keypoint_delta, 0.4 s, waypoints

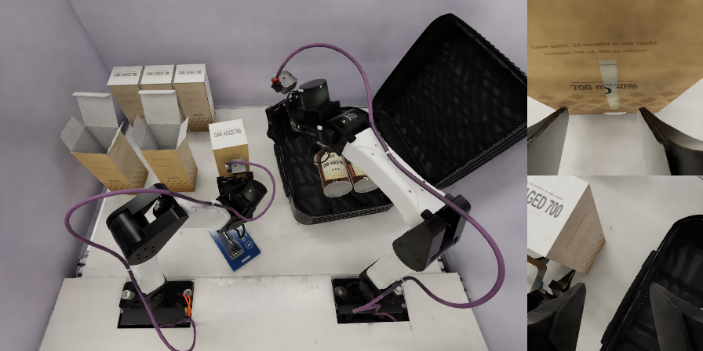R 46 555 496, -56 53 64, 75 0 66, 59. L -91 799 449, -22 38 90, 97 3 22, 62. Camera 852, 1 85 52, 100 -1 0

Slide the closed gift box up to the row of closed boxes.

R517526526539543507563535489 L493495551507493504498498502
